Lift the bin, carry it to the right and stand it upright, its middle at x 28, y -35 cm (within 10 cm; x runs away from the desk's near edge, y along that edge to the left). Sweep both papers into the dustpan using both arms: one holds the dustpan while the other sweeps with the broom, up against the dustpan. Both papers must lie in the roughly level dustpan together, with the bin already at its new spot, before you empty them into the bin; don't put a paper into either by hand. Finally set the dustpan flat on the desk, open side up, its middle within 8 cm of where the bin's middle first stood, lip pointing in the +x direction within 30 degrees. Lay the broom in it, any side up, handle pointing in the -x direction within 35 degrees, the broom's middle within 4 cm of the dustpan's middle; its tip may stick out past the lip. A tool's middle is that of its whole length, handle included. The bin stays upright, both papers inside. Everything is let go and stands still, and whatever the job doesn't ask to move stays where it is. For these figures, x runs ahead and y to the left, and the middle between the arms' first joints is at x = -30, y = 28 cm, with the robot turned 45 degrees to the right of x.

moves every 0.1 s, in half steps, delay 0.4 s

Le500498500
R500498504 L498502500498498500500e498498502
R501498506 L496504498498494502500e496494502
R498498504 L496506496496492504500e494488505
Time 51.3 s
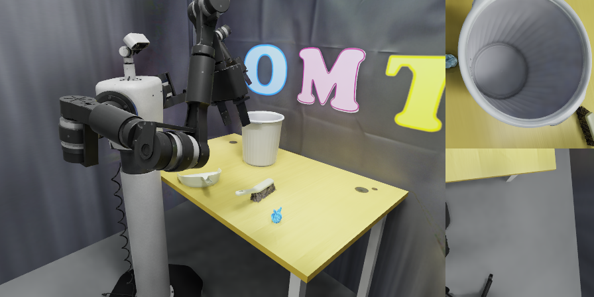C520 R510549439533594497552479417080e479555400 L532549640557582496543466416080e496546707

R498498504 L495506494496490504500e493484507
L494508497494486505500e491482507
L492510497492484505500e489480509
L492514497493480507500e487476511
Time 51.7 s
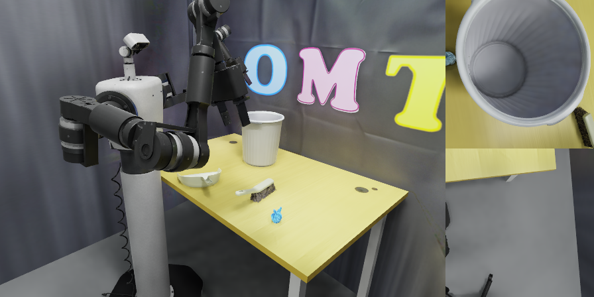C520 R510549439533594497552479417080e479555400 L531550639556583496546465419080e496544707

L492516499491476507500e485472512
L490516499489474509500e481470514
L488518501489472511500e481470514
L488520503489468509500e479468514
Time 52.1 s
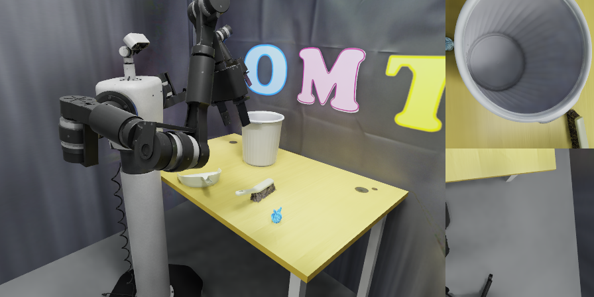C520 R510549439533594497552479417080e479555400 L530552638552585498558462428080e494540709

L488522503487464511500e477468514
L486524505485462514500e476468517
L485526508483458514500e474470517
L483526510481454514500e470468517
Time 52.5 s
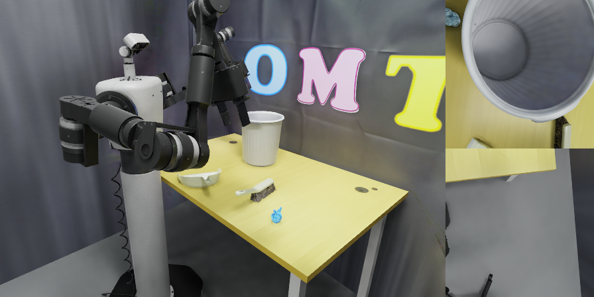C520 R510549439533594497552479417080e479555400 L528556637546589501576461447080e490533711

L485526512484450516500e470468517
L483524512482448518500e471470515
L483526510482446518500e470472517
L483524512482442518500e468474517
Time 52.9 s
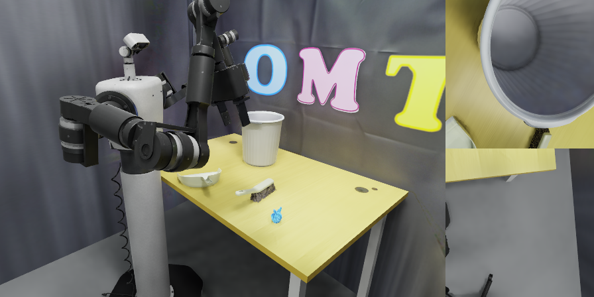C520 R510549439533594497552479417080e479555400 L525562638536593502592465480080e484526714

L481522510480438520500e468476517
L483522510480438520500e468480519
L485518508480436520500e466480520
L485516506478434522500e466482520
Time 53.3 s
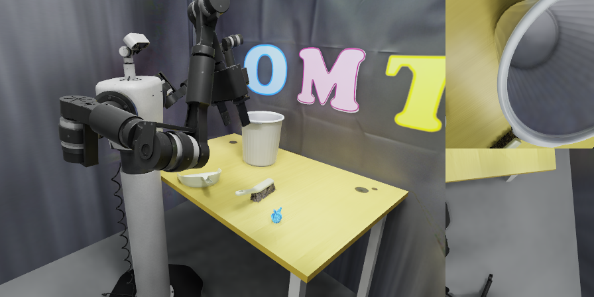C520 R510549439533594497552479417080e479555400 L522568639522598499594479526080e478520717

L486514505480436522500e468486519
L488510505480434524500e468488519
L490508501480434524500e470490517
L492508501481436526500e472492517
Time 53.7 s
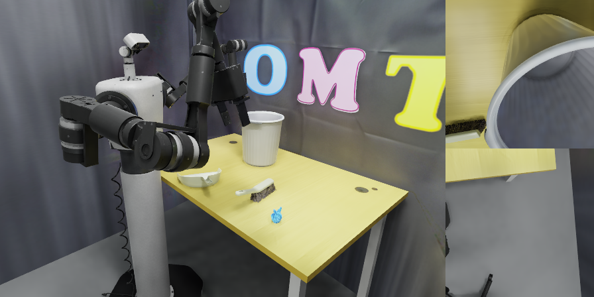C520 R510549439533594497552479417080e479555400 L519572640508599490571502571080e471515721

L496504500481436526500e472494517
L500500500483438526500e474496517
L502498498483442526500e475496515
L504498498483444526500e476498517
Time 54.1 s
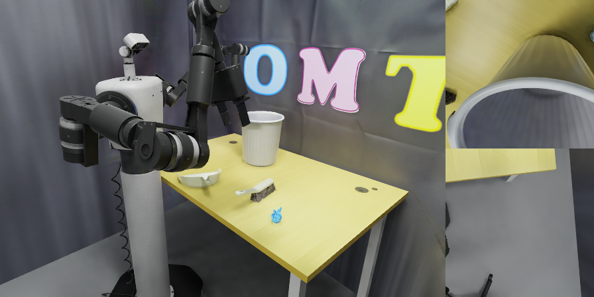C520 R510549439533594497552479417080e479555400 L517574640498597476524524594080e465513724

L504498500483446528500e478500516
L506498499483450526500e479502514
L508496499484454524500e481504514
L508494499486458524500e485504512
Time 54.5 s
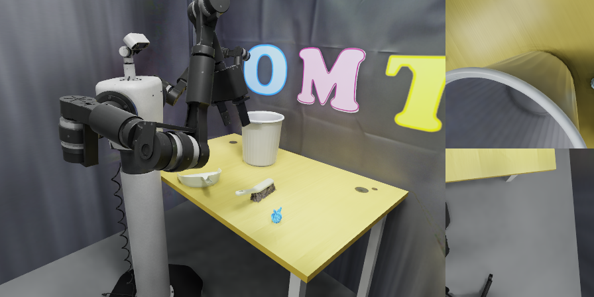C520 R510549439533594497552479417080e479555400 L518574639494592460473537589080e460512728

L508496501486462524500e487502509
L506498501488468521500e489502509
L506496499490472519500e491504507
L506496499492478515500e493504507
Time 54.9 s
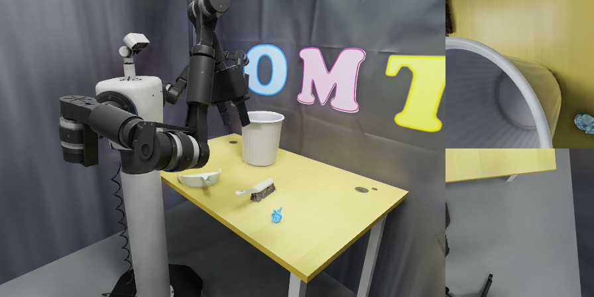C520 R510549439533594497552479417080e479555400 L521573639495585447436538567080e456512730

L504498500493482511500e492504505
L502498500495488509500e494502505
L498500498496496504500e498502502
L498502498e500502500
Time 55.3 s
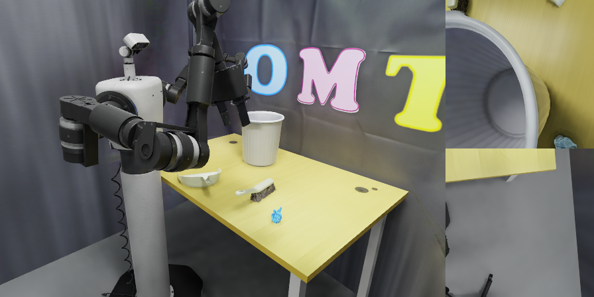C520 R510549439533594497552479417080e479555400 L523572639496579439418532547080e454513732

L496500498
L496500498
L496500498
L496500498
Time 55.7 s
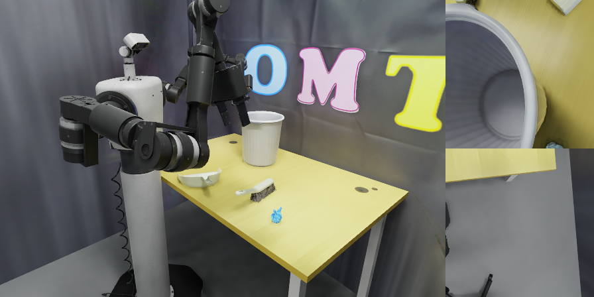C520 R510549439533594497552479417080e479555400 L524572640497578437414530541080e454513732

hold
L502512500500500502490
L506522501500500502490
L508526501
L506518501
L504520502500500500491
L506526501500500500491e509520505
L506528501
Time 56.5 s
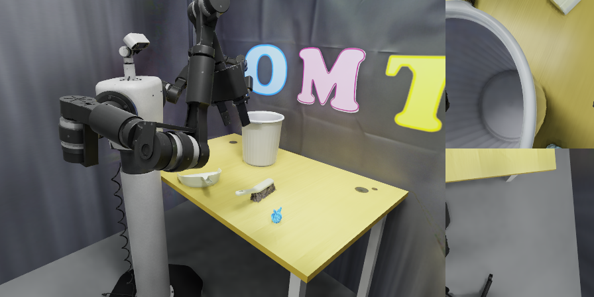C520 R510549439533594497552479417080e479555400 L524575639496577437414530541071e454514733

L504518500
L504518500500500500493
L506524499500500500493
L506528499
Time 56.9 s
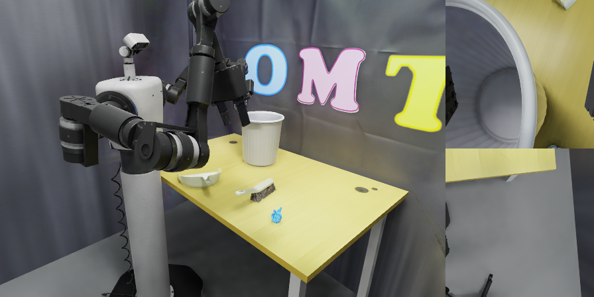C520 R510549439533594497552479417080e479555400 L525580640496577437414529541063e456516733

L502520500
L502520500e507518505
L504524498e509522505
L504528498
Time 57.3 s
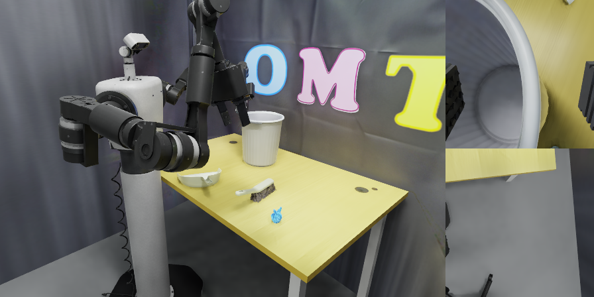C520 R510549439533594497552479417080e479555400 L527585639496577437414530541056e458518733

L502520500
L502520498500500500492
L504526498500500500492
L504528498
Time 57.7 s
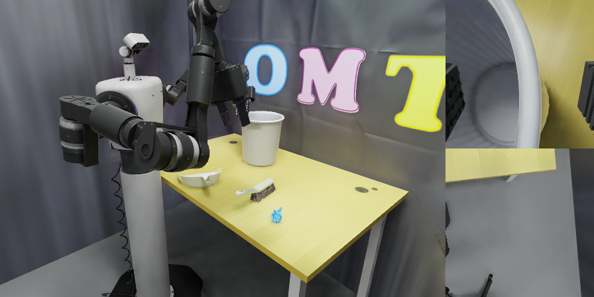C520 R510549439533594497552479417080e479555400 L528589639496577437414529541056e459521733

L502518498
L500508500500500500460
L500502500500500500460
L500500500500500500468
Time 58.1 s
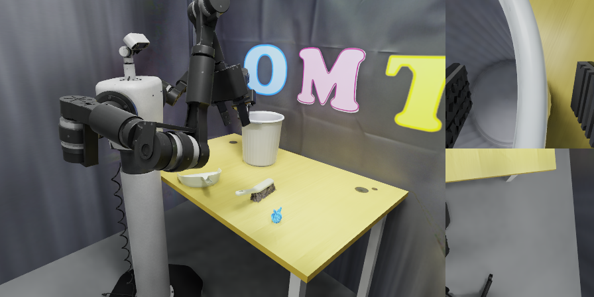C520 R510549439533594497552479417080e479555400 L529594639497577437414530541049e461522733

L500500500500500500484
L498500500500500502487
L498500500500500500488
L500500500500500500488
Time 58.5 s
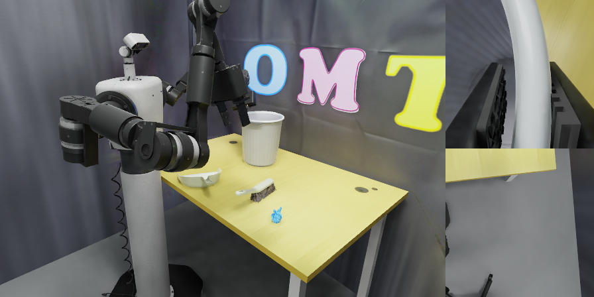C520 R510549439533594497552479417080e479555400 L529595639497577437414530541013e461523733

L500478500
L500458500
L512438481500496498490e501478490
L520428462500492498490e510466477
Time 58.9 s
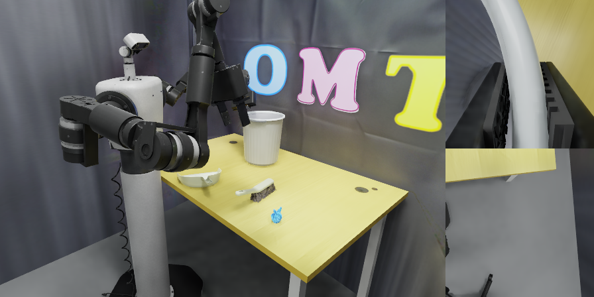C520 R510549439533594497552479417080e479555400 L529595639497577437414530541013e461522733

L528436443500490498490
L537442430502488498490
L536446424502488498490
L536448424502488500490
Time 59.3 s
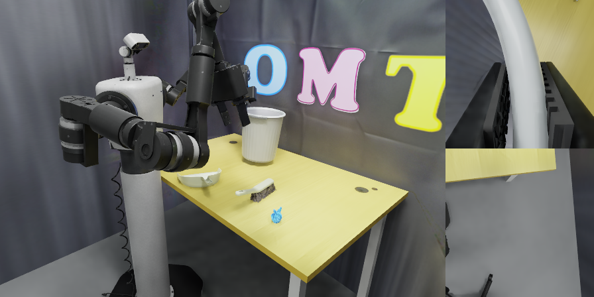C520 R510549439533594497552479417080e479555400 L530584635498577436412528537013e462518730

L533452430502490500490
L529458435502490498490
L521468450502492498490
L516476464502496498490
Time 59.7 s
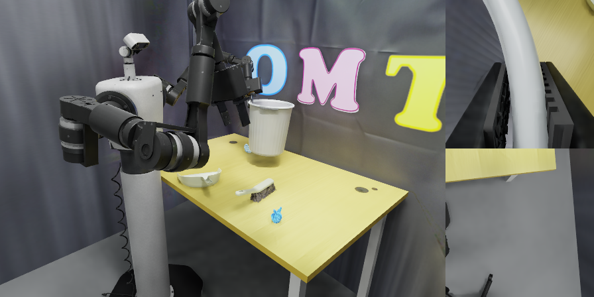C520 R510549439533594497552479417080e479555400 L539571620505577436408529527013e467507720

L508488483
L502498496
hold
hold
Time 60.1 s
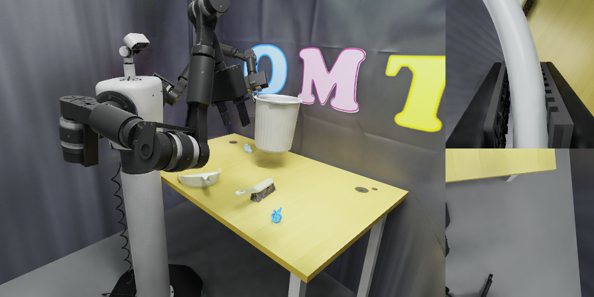C520 R510549439533594497552479417080e479555400 L544564609510577437407529521013e470499711

L506500495500498502490e505494489
L522504480500494504490e517486468
L544512461503490506490e534476436
L564522443505488508490e548472404
L580532423507484507490e557472375
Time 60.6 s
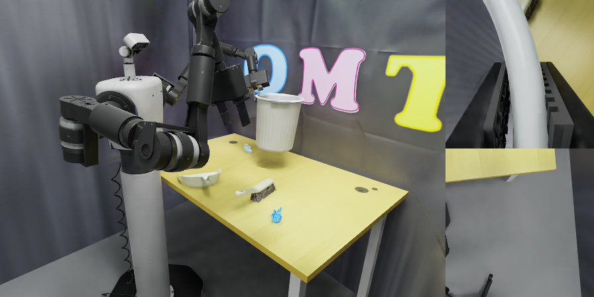C520 R510549439533594497552479417080e479555400 L545564608510577437406529520013e472497706

L589540404507482505490e561480353
L588548384508484503490e561490331
L587552366508486499490e555506317
L575558355508488495490e545522316
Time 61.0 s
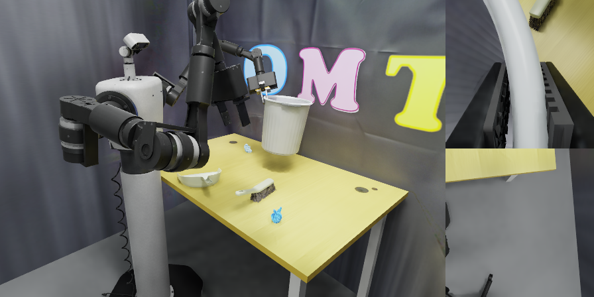C520 R510549439533594497552479417080e479555400 L558566597513578439403524510013e480493689

L558558343505492493490e533536320
L538558343503496492490e521546333
L522552345501498492490e508550350
L506544363501502494490e501550375
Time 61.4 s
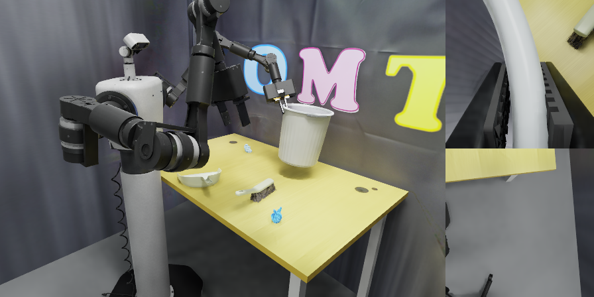C520 R510549439533594497552479417080e479555400 L578574570521580444403524498012e490493655

L495536396499504494490e497540410
L493522434e494524446
L496512476e498510478
L500502496
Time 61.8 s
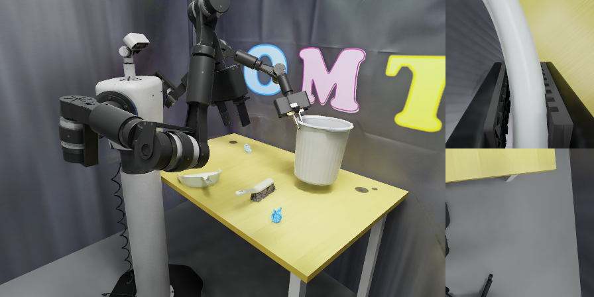C520 R510549439533594497552479417080e479555400 L584583539527578444404529495012e494501626

hold
hold
hold
L500512500
